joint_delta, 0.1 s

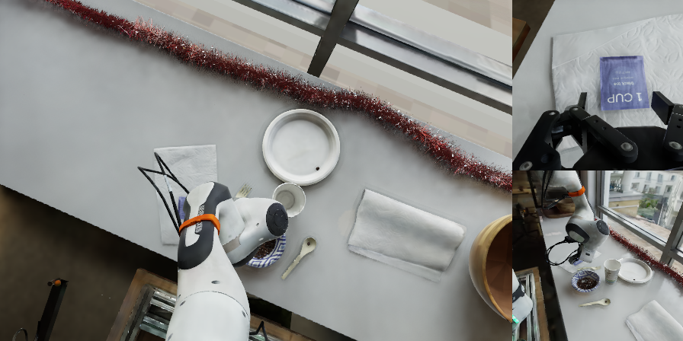R joints -5 7 17 -152 55 139 36, 340 173 30, -21 54 -82, 95 32 -3, 80. Camera 424 49 1065, 8 2 -100, 37 -93 1

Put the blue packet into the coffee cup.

R504531507513528528468501
